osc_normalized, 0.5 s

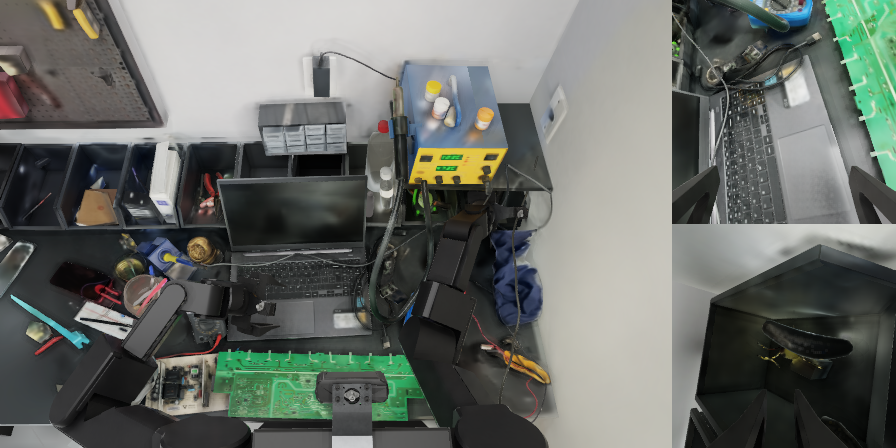R 631 -383 125, 70 -47 -53, -65 -12 -75, 17. L 337 146 173, 14 -73 -67, -91 17 -38, 84. Camera -22 20 1180, 49 -1 -87, -2 -100 0

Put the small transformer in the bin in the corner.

[-0.204, 0.107, 0.116, -0.431, -0.006, 0.263, 0.67, 0.000, 0.000, 0.000, 0.000, 0.000, 0.000, -0.71]
